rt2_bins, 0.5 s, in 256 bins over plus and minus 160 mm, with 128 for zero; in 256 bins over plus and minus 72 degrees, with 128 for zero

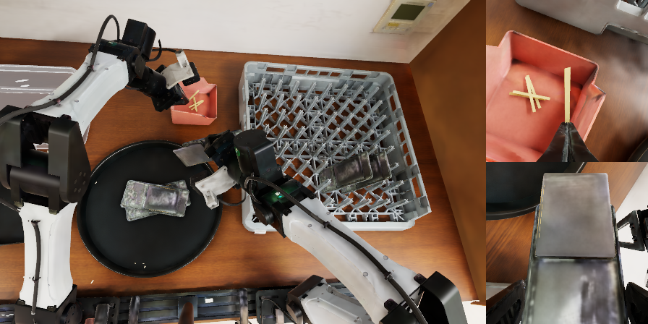R 332 -55 157, 67 41 -62, 37 54 76, 73. L 500 31 104, 16 -62 -77, -93 -35 9, 1. Camera 48 -12 760, 39 -15 -91, -3 -99 15

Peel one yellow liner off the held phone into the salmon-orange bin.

0 128 128 128 128 128 128 108 140 125 121 122 130 135 255
